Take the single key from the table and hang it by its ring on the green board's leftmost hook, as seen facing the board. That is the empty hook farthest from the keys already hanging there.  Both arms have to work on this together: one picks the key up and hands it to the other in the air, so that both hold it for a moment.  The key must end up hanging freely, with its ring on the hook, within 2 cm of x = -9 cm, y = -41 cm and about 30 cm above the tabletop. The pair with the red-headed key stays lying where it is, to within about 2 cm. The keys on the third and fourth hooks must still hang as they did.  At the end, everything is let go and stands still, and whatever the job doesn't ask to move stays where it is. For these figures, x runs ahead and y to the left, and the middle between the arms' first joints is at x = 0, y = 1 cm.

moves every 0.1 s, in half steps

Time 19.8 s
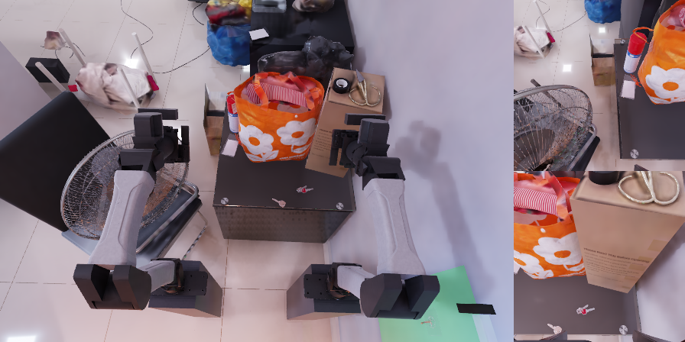C560 R569677365504565576600497497073 L441678367500567575600502498074

R492524499500490500500
R481548498502482501500
R464604488497464501489
R450658475489450500489
R441686471485440500490
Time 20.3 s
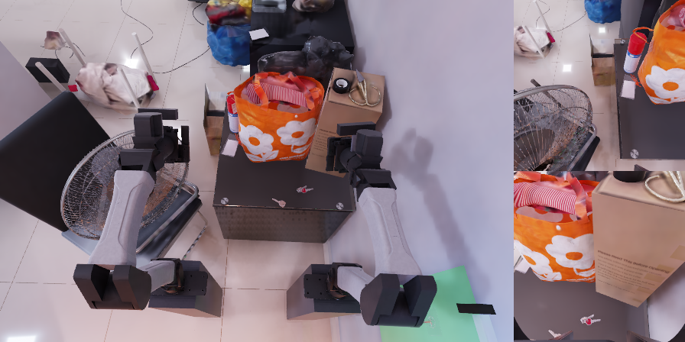C560 R565688368492559580599497512059 L441678367500567575600502498074

R436686467485434500495
R433680468488432501489
R435686464487432501495
R434692457485432500488
R436688453487432501500
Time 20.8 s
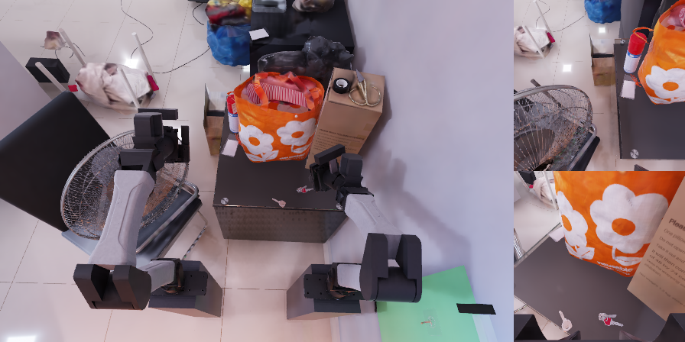C560 R553718369462558572587496549040 L441678367500567575600502498074

R435684451489432500488
R434682446489430500500
R434674442488432501489
R435664440490434502500
R448626446493446501493
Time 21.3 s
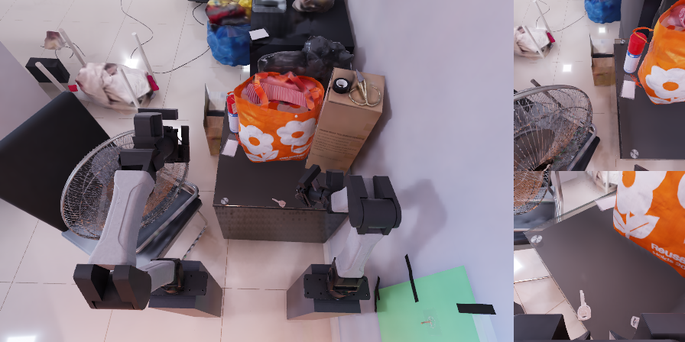C560 R542751365437560550562499579022 L441678367500567575600502498074

R459588460497458501500
R474538484504472502500
R486518492504484502500
R491514485501490503500
R493516481497492501500
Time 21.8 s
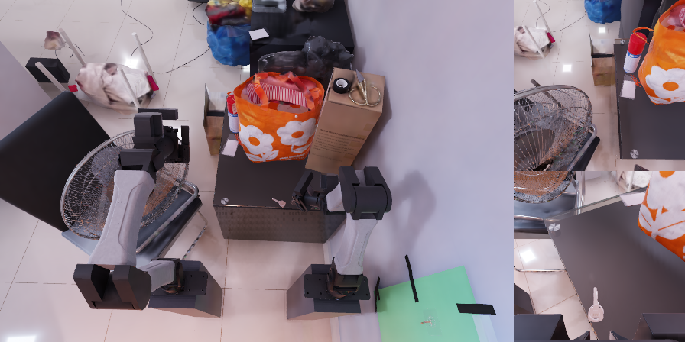C560 R539757364431558543551496586022 L441678367500567575600502498074

R495518478494494499500
R495520478494496499500
R496518480494498499500
R497512483
R499506488
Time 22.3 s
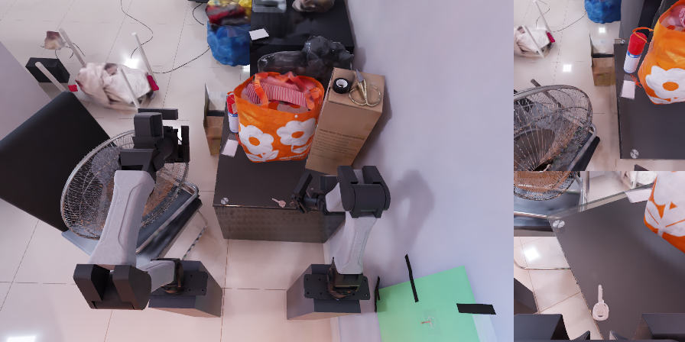C560 R538759363430559541549498587022 L441678367500567575600502498074

R500504491
R500504491
R500504491
R500504491
R501502494
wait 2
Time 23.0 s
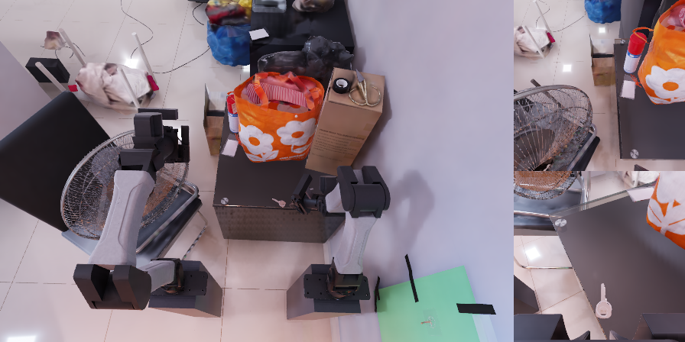C560 R538759362430559540549499587022 L441678367500567575600502498074

hold
R490510508
R477518516
R456534529
R444542547
R442542560500508500500
